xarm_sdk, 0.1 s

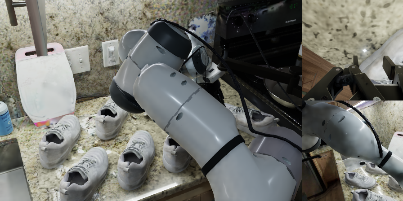R 343 -509 92, -44 -21 -87, 46 -89 -2, 45. Camera -130 476 883, 53 -63 -57, -77 -64 0
arm.set_servo_cartesian([342.9, -508.7, 92.3, -178.6, 29.0, 28.0])
arm.set_gripper_position(433)

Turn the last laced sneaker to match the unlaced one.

arm.set_servo_cartesian([322.0, -535.4, 95.6, -178.6, 31.1, 20.3])
arm.set_gripper_position(434)
